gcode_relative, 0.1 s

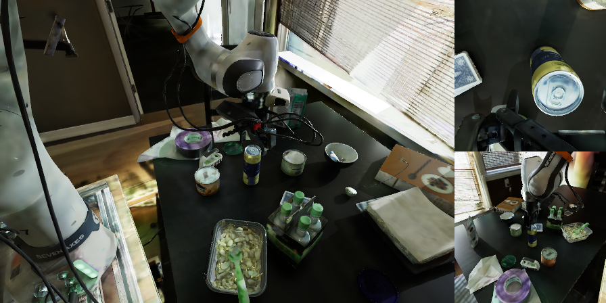R 527 63 155, 0 0 -100, -20 98 0, 88. Camera 156 -401 641, 39 66 -65, 86 -52 -1

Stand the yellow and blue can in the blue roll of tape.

G91 G1 X-0.2 Y0.1 Z-2.6
